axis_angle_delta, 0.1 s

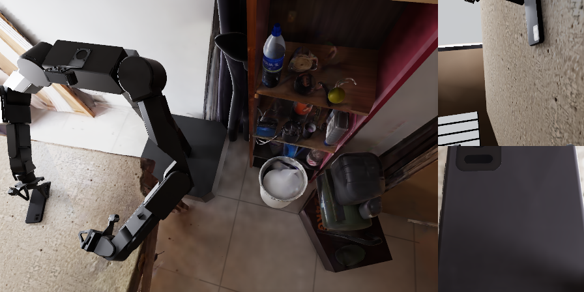R 449 -391 17, 67 21 -71, 30 -95 0, 99. L 529 39 171, -11 -96 -26, 2 26 -96, 49. Camera 431 639 1068, -35 -20 -91, -24 96 -12

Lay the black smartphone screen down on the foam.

right position: -1.1 -0.4 6.1; rotation: 0.02 -0.96 0.29 1.0; gripper: 10.0
left position: 0.0 0.0 0.0; rotation: 0.29 0.49 0.83 0.1; gripper: 5.1
